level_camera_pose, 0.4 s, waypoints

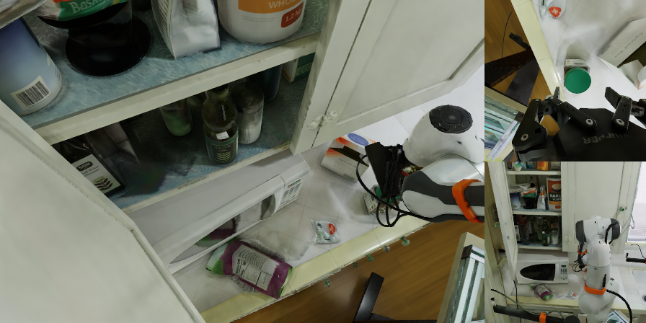R 419 838 340, 12 99 2, -14 0 99, 88. Camera 1006, 0 90 44, 100 0 0
R605710335512599502486500599088

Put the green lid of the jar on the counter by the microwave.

R606714335513599501495500600088
